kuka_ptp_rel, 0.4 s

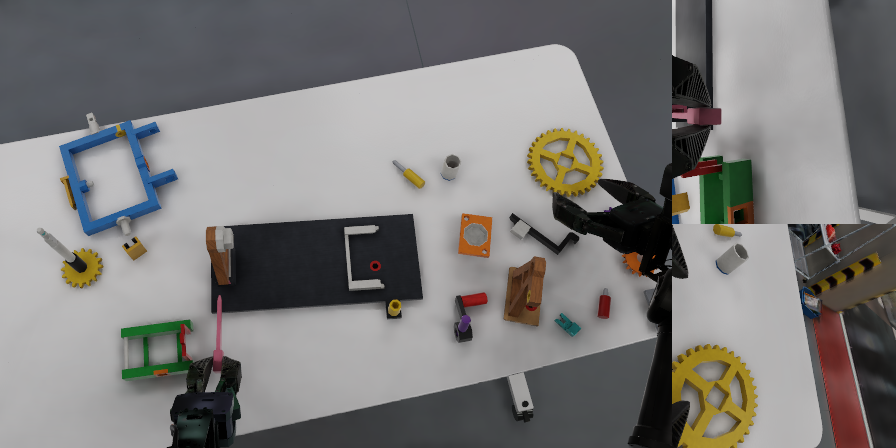R joints -14 -27 -26 -75 -7 39 52, 546 -487 77, 80 32 -51, 19 -94 -28, 96. L joints -80 44 -140 -128 -91 28 -69, 368 115 50, 69 -10 -71, 14 99 1, 14. Camera 149 -28 1099, 36 -7 -93, -18 -98 0

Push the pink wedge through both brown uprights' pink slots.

L: PTP_REL {A1 2.53, A2 -2.37, A3 1.39, A4 2.87, A5 -0.03, A6 1.54, A7 -1.21}
L: GRIP(0.0)
